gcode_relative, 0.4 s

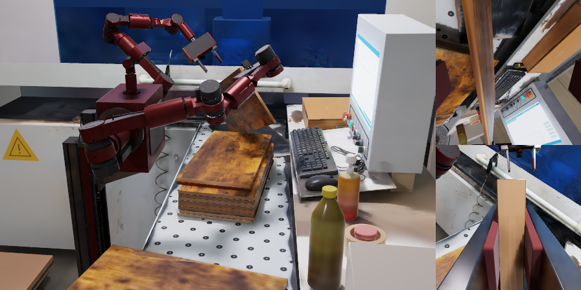R 418 189 424, -46 86 -22, 75 51 42, 12. L 251 547 390, 64 -26 -72, 71 55 44, 85. Camera 521 -1774 827, -10 93 -34, 99 10 0

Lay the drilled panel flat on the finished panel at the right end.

T1 G91 G1 X-0.1 Y-0.2 Z-0.7 A-0.3 B0.4 C-0.1 S0.0
T2 G91 G1 X-5.5 Y-3.8 Z-54.8 A0.8 B2.6 C-1.0 S72.9
